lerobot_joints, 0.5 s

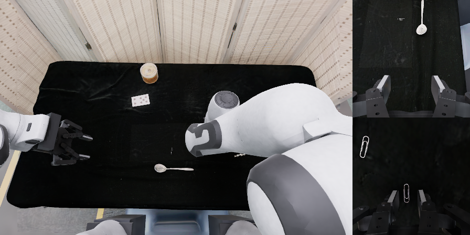R joints 26 14 -10 -152 10 165 28, 404 -152 30, 0 0 -100, -92 -40 1, 24. L joints -7 -39 36 -162 -10 118 69, 295 290 240, 2 -53 -85, -100 -3 0, 51. Camera 128 -13 849, 41 1 -91, 0 -100 -1
{"right_j1.pos": 25.8, "right_j2.pos": 14.2, "right_j3.pos": -10.1, "right_j4.pos": -151.9, "right_j5.pos": 9.6, "right_j6.pos": 165.3, "right_j7.pos": 28.2, "right_grip.pos": 29, "left_j1.pos": -7.1, "left_j2.pos": -38.6, "left_j3.pos": 36.1, "left_j4.pos": -161.7, "left_j5.pos": -9.8, "left_j6.pos": 117.6, "left_j7.pos": 69.3, "left_grip.pos": 60}

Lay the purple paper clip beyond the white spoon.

{"right_j1.pos": 24.0, "right_j2.pos": 19.5, "right_j3.pos": -7.9, "right_j4.pos": -149.3, "right_j5.pos": 10.6, "right_j6.pos": 168.4, "right_j7.pos": 27.7, "right_grip.pos": 29, "left_j1.pos": -7.1, "left_j2.pos": -38.6, "left_j3.pos": 36.1, "left_j4.pos": -161.7, "left_j5.pos": -9.8, "left_j6.pos": 117.6, "left_j7.pos": 69.3, "left_grip.pos": 60}
